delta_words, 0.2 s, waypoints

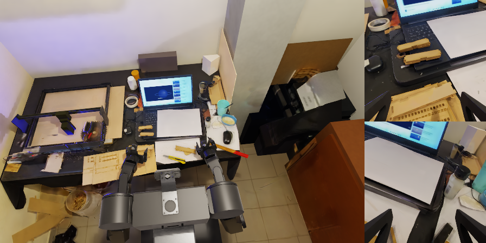R 95 1228 611, -28 27 92, 91 -23 34, 72. L -291 1230 569, 20 40 89, 97 6 -24, 82. Camera 1335, -2 85 52, 100 3 0

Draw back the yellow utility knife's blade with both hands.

R left 10 down 11 near 11 tipaway 2 ccw 7 tipright 7 close 15 L right 16 down 7 near 2 tipnear 2 cw 9 tipleft 3 close 10
